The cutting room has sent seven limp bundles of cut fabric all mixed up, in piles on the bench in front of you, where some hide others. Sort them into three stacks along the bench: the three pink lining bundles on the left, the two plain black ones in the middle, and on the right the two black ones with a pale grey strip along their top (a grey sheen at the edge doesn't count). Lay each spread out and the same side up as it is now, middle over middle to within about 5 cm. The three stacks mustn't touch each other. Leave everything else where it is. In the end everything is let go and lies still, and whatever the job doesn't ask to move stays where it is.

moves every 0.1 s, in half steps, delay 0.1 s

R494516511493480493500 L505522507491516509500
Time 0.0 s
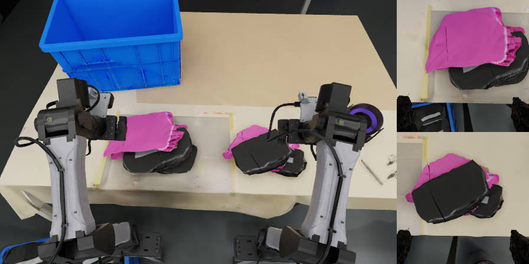C558 R575654342503588548600498497094 L436652346502587549600500496094

R491532523488462488500 L510546514484534516500
R485548532482444483492 L514566518475548523491
R481554538480434481492 L515576520472556526491
R477552537481430477492 L513572520477558535491
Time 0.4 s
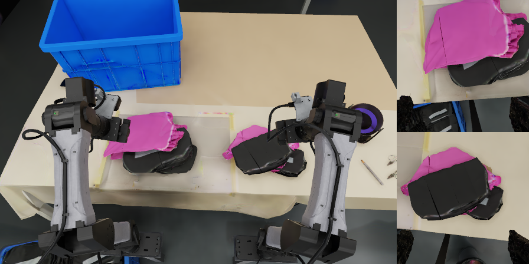C558 R574660346500591540598493516087 L438660348504592539598505479086

R477548537484430473500 L511568520482556542495
R479546537484430471494 L509568521490560543493
R485546536484432469495 L507570525494562540495
R489548537486432472493 L504574529497564534492
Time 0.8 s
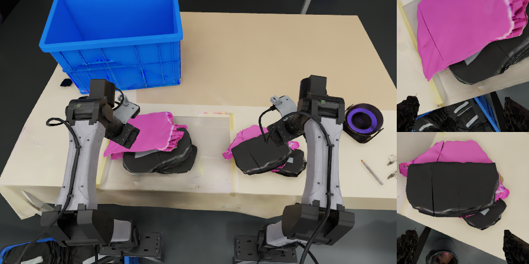C558 R570667351497595532588487546081 L441670350499595532588516455079

R490546539488430474495 L507572533500568530494
R488546539489428478494 L511570536502570529492
R486546540489426480500 L515572536502572527495
R486546540491424480493 L517574539503574525492
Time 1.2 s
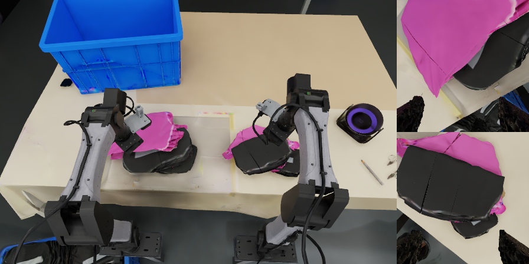C558 R568676356498597523567484573073 L442683353496595530567525430070

R484544542491424480495 L517574539503574525494
R484540542493422481493 L517574537503574523492
R484540544492422483495 L519572535503576521495
R486538544494424483493 L516582529494562515500
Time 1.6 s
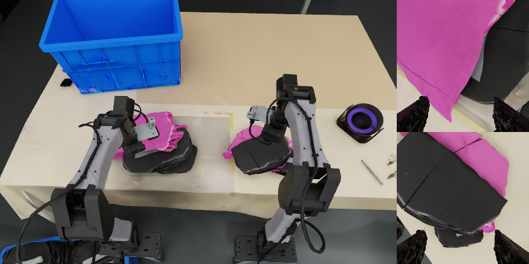C558 R565686362499599515531486594063 L445696357497595531533531411059

R486538544494424483500 L515590524484548510500
R484538544492424483494 L514586514479530505500
R484540544492422483500 L514578504477520503500
R486542538490422482493 L513562496480514499500
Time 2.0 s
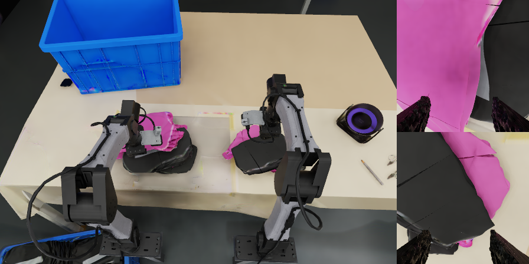C558 R563694369501599511495489599056 L445710361497597524517524404059

R487544533488424482495 L511554491480510499500
R490564525484442488500 L510552489480508499500
R493584521479460493500 L510550489478506499500
R496588512476476497500 L509536491484506498500
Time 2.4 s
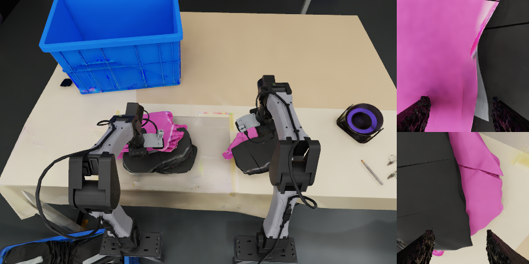C558 R561704373503600505466497594051 L445718361497599516515516402059

R497580504476486497500 L509520493488506498500
R498558502480490497500 L509514491490506497500
R498544500484494498500 L509514491490506497500
R496540499484494498500 L509514491490506497500
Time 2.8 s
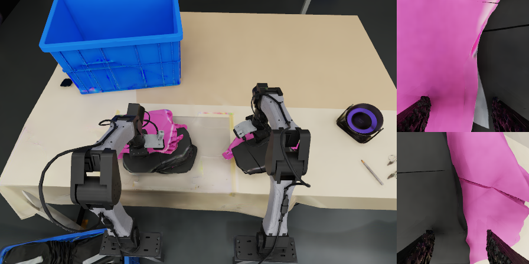C558 R561716374504600496462506592051 L445718361497599515515515402059

R495546493482496499500 L509514491490506497500
R495542491482496499500 L509512491492506497500
R494540487484496500500 L509512491492504497500
R494538487486496500500 L509510491492504497500
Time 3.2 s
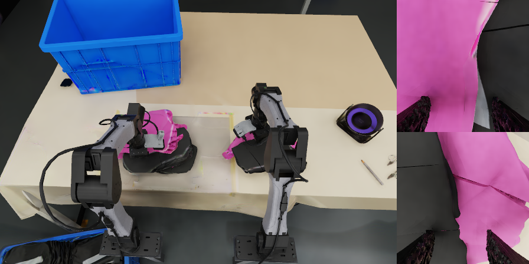C558 R562717375505600494462507592051 L445719361497599514514514402059

R494536487486496500500 L509510491494504497500
R494536487486496500500 L509510491494502497500
R494536487486496500500 L509510491494502497500
R494534487486496500500 L509510491494502497500
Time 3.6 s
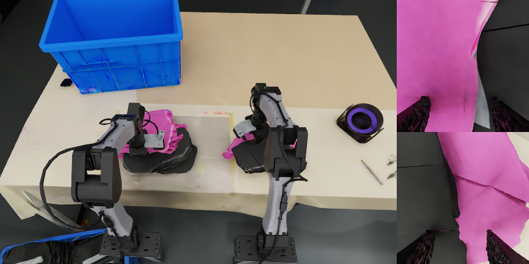C558 R561717375506600494461508592051 L445719361497599514514514402059

R496534487488496502500 L509510491494502497500
R496534487488498502500 L509510491494502497500
R496534487488498502500 L509508491494502497500
R496534487488498502500 L509508491494502497500
R494534487488498502500 L509508491494502497500
R496534487488498502500 L509508491494502497500
R496534487488498502500 L509508491494502497500
R496534487488498502500 L509508491496502497500
R496534487488498502500 L509508491
R496534487488498502500 L509518491
R496534487488498502500 L509526491494502497500
R496534487488498502500 L510530489494502497500
R496534487488498502500 L508532487494502497500
R494534487488498502500 L508532487494502497500
R496534487488498502500 L508530487494502497500
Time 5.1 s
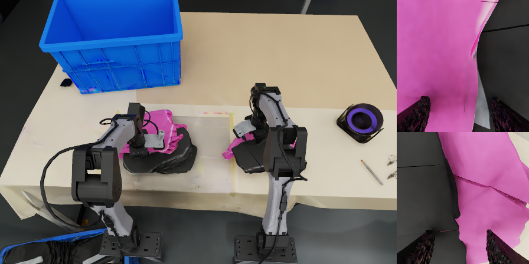C558 R561717375506600493461509592051 L445719362497599513514514402059

R496532487488498502500 L508530487494502497500
R494534487488498502500 L508530487494502497500
R496532487488498502500 L508530487494502497500
R496534487488498502500 L508530487494502497500
R494534487488498502500 L508530487494502497500
R494534487488498502500 L508530487494502497500
R494534487488498502500 L508530487494502497500
R496534487488498502500 L508530487494502497500
R496532487488498502500 L508530487494502497500
R496532487488498502500 L508530487494502497500
R494534487488498502500 L508530487494502497500
R494522487488498502500 L508520487494502497500
R496512487488498502500 L508512487494502497500
R496512487488498502460 L508512487494502497460
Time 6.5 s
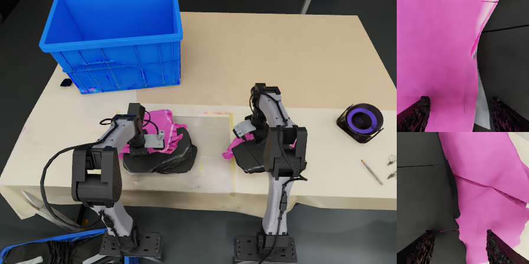C558 R561717375506600493461509591051 L445719362497599513514514402059

R494514487490498503460 L508512487494502497460
R491514495493500505468 L510516475488502496461
R486516498495500507488 L504518470486500498479
R486516496493500507492 L501516478490498499492
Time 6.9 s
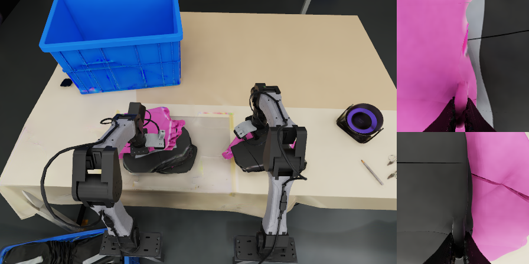C558 R563717374508599491460512591009 L446719363498599515512515402009

R486516496493500507492 L503514482492498499492
R486514496495500505492 L503514482492498499492
R489476492507500511492 L502480486482498497492
R491440489518500517492 L502446488470498496492
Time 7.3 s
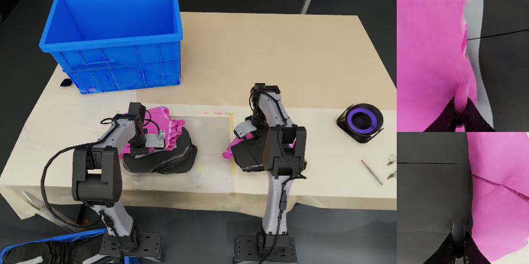C558 R563717374508599490460513591009 L446719363498599514511514402009

R498390471520506517492 L500398500470498496492
R500342456518510517492 L497358508478496497492
R518312428515520510492 L490336517488496498492
R535300396509530505492 L485336520492498499492
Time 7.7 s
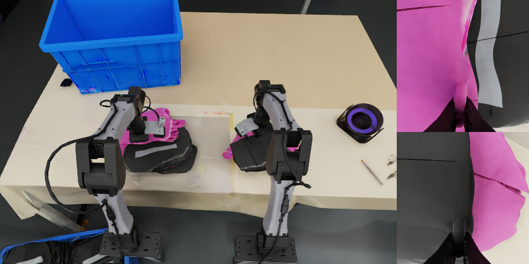C558 R562706373501600498461502592009 L447702371500600507512507401009

R550314362512540502492 L481356532508498501492
R557334338514548500492 L476372539524498501492
R558352351522552499492 L472382555540498502492
R556364375528554500492 L468380582554496502492
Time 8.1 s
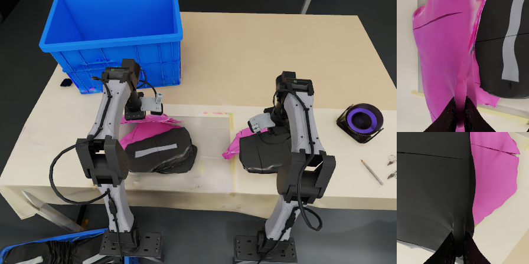C558 R570684360501600508477493597009 L447684381501599517511517402009

R570406419522562501492 L470364585560496502492
R586448446514568504492 L470348583564496505492
R598474461505574507492 L438364556554480502492
R603478472505576507492 L404388533543464496492
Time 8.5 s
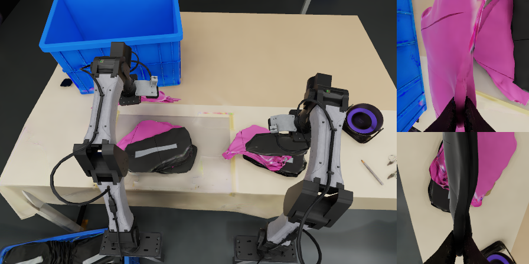C558 R583672350506598518507482598009 L445668392500592540512539409009

R603476482505576507492 L373428510533450493492
R605476485507576507492 L365444501532442490492
R602474482512576504492 L385452498530446490492
R600474480514576504492 L406432495533452493492
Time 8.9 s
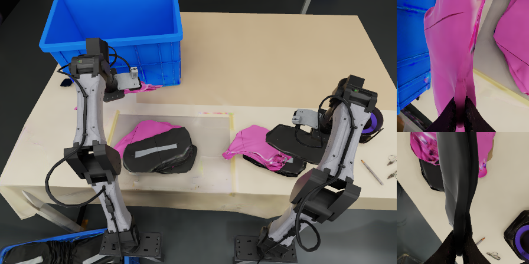C558 R604673350509598516547481586009 L425668393494590543535542416009

R598470481516574502492 L428410498537462497492
R603468488518576501492 L440406496536468499492
R604470491520576501492 L460410494532476503492
R604470491520576499492 L473412494530482504492
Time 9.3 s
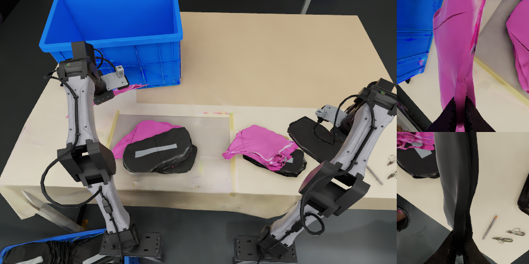C558 R622674349514598517575479563009 L417667393490589545547544424009

R596470491520572499492 L482414495530488504492
R586468490520566499492 L482414495529490506492
R564468489516554498492 L482414495529490506492
R548468487514544500492 L483416494527490506492
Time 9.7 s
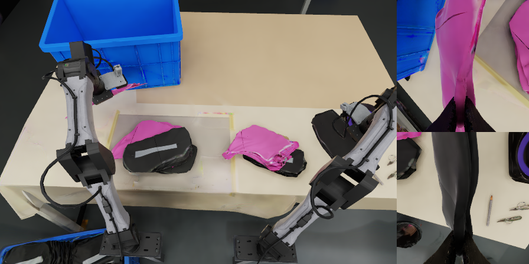C558 R636674350518597519589476538009 L417667394490588546548545425009

R524468485510530499492 L485424492525490506492
R506468483506520499492 L487442494518494505492
R497468481504514499492 L492468499510496503492
R496468483504510499492 L493494503
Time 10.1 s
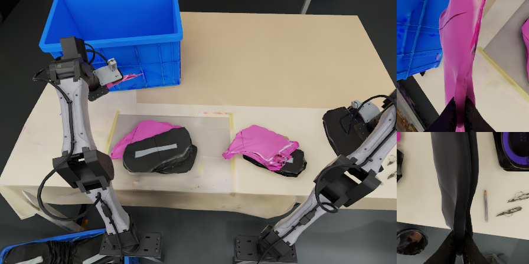C558 R641674350520596519593476526009 L415656392487582556550554432009

R498468486505508497492 L495500503
R498470486505508497492 L497502506
R498474486504506499492 L497502506
R498476488503504496492 L497502504
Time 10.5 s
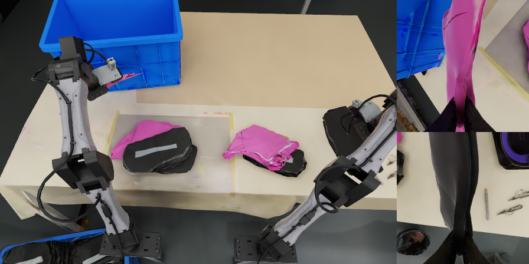C558 R641673349520596519594476524009 L415656392487582556550554433009

R497478492 L497506504
R497482495 L499510504
R497484495 L499510504
R497484495 L500512502
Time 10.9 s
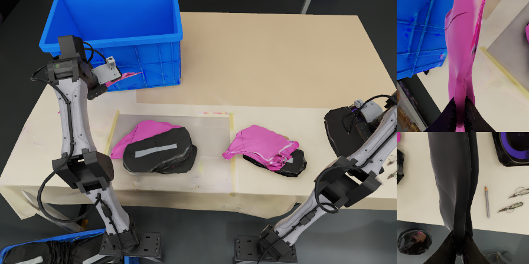C558 R641672348520596519594476522009 L415655392486581557550555433009

R496484497 L500512502
R498488498 L500510500
R498496500 L500510500
L500506498
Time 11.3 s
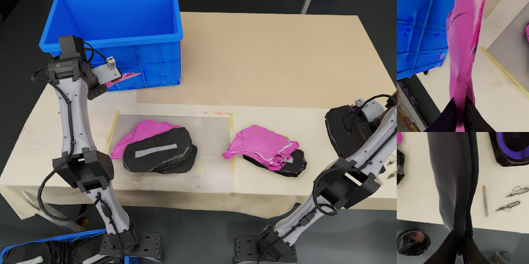C558 R640670348521596520594474522009 L415656393486582556550555433009

R502506500 L500504498
R502506500 L500504498
R502506500 L500504498
R502506500 L500504498
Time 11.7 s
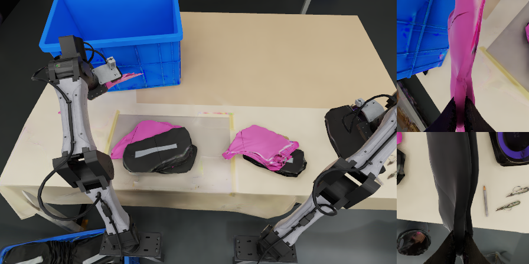C558 R640670348521596520594474522009 L415656393486582556550555433009

R502506500 L500504498
R502506500 L500504498
R500504502 L500504498
R500504502 L500504498
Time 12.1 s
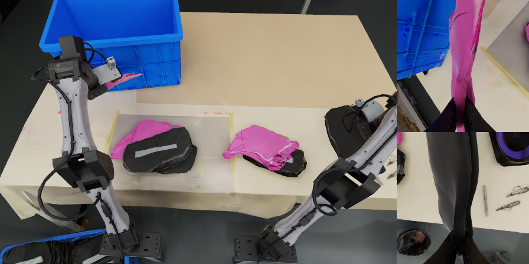C558 R640670348521596520594474522009 L415656393486582556550555433009

R500504500
R502504500 L500504498
R502504500
R500504502
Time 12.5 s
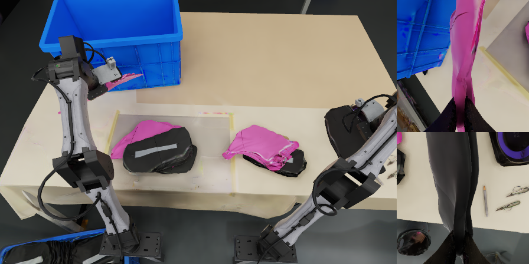C558 R640670348521596520594474522009 L415656393486582556550554433009

R500504502
R502504500
R502504500
R502504500
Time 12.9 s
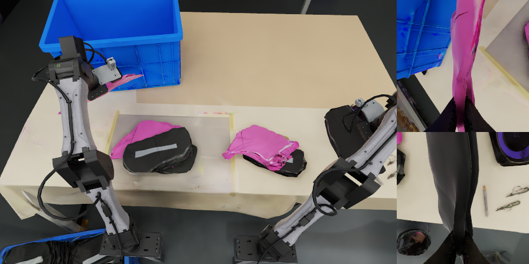C558 R640670348521596520594474522009 L415657393486582556550554433009

R500504502
R500504500
hold
R502504500
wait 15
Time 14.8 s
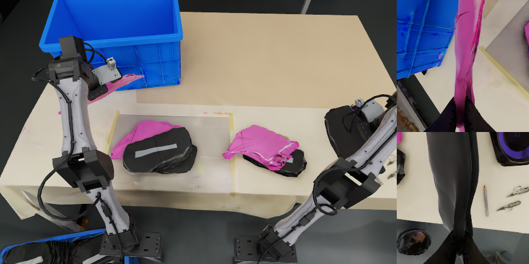C558 R640670348521596520594475522009 L415657393486582556550554433009

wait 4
L482504495499488504492
L465508491497478506492
L435512485497460510492
L413510484498446514492
L398518479496434516492
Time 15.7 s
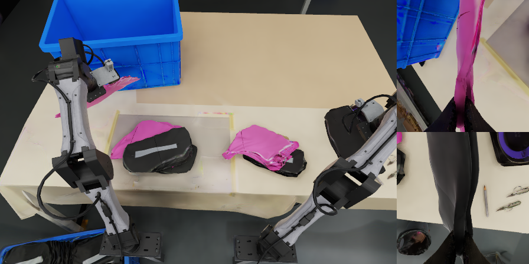C558 R640670348521596520594475522009 L408659391477583551557554438009

L390524480492428515492
L388532480494424515492
L386532478496424516492
L389528468501430518492
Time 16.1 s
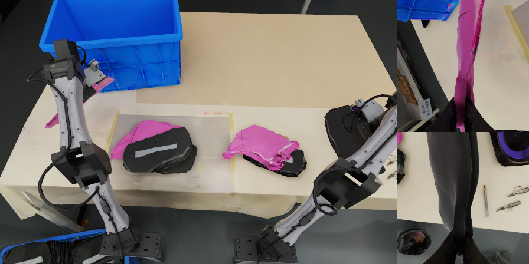C558 R640670348521596520594475522009 L394663389459582539569556454009

L387518470507436521492
L387520472503454521492
L386526480495472518492
L389534488496484516492
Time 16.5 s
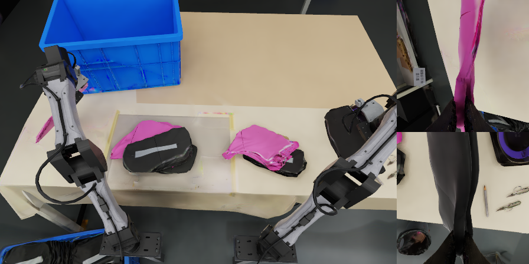C558 R640670348521596520594475522009 L376666382443579523575561475009

L396540495496492516492
L412534510498498516492
L423530519502502516492
L429530532502504516492
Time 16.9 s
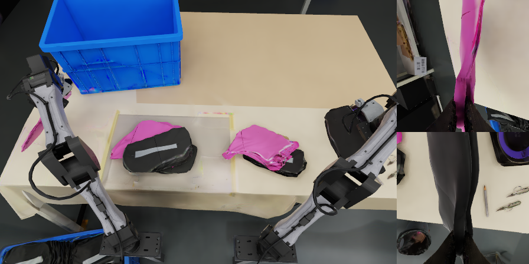C558 R640670348521596520594475522009 L362672379439577519574564477009

L430538535502502514492
L441544532501502508492
L454548528500502502492
L507542511494502483492
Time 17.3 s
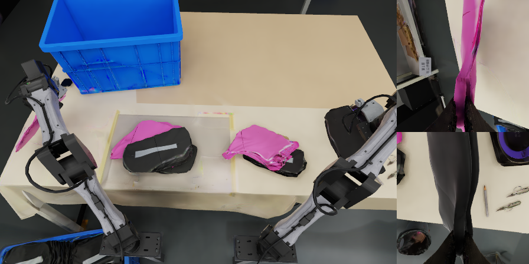C558 R640670348521596520594475522009 L355678381438576519572565476009

L555536498491502464492
L601540484487502450492
L630554466482500439492
L647580460477500432492
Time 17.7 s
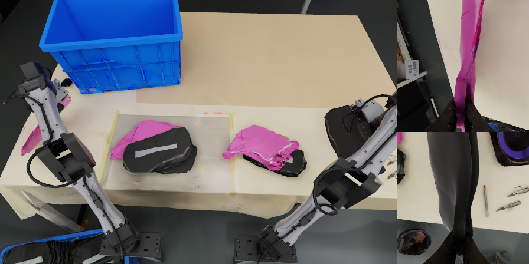C558 R640670348521596520594475522009 L359683380449584516580554474009

L656588457476500430492
L648598456475500432492
L637596457479498434492
L618592466484498445492
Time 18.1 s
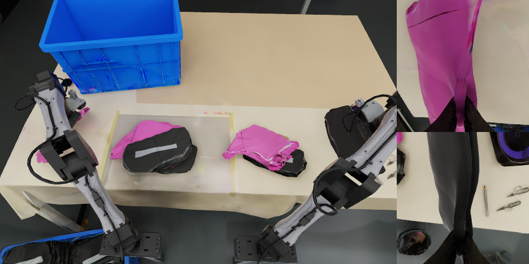C558 R640670348521596520594475522009 L378701374480598504593520469009

L605590472489498452492
L583588487496500469492
L565588499503500480492
L547568509508500489492
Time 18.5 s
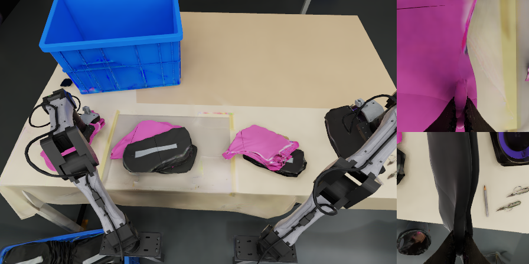C558 R640670348521596520594475522009 L388717368497600495595502470009

L538550516511500493492
L532518519511502493492
L530500518509502493492
L530498516507504493540
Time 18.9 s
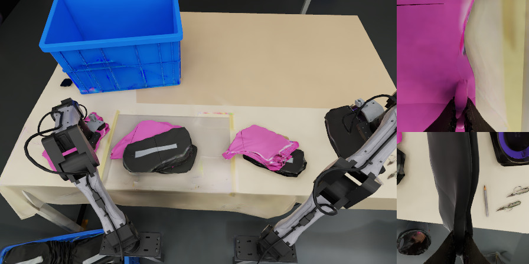C558 R640670348521596520594475522009 L390726367497600496596502471009

L530498514505504493540
L528500514505502493530
L523498507503502494500
L522498505501502494500
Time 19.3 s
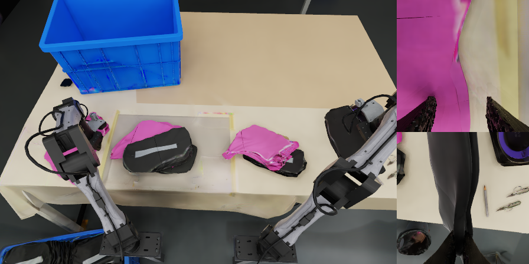C558 R640670348521596520594475522009 L391726369498600498595502470050

L520498505501502494500
L518498505
L512498500
L507500497
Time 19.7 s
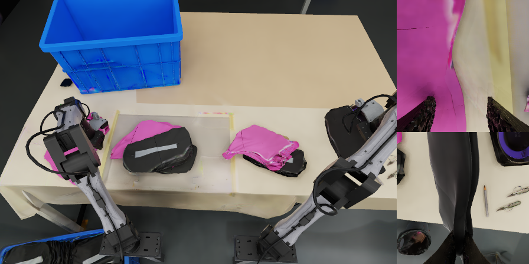C558 R640670348521596520594475522009 L393726370499600500595501469050

L503500494
L501500494
L499500494
L499500494
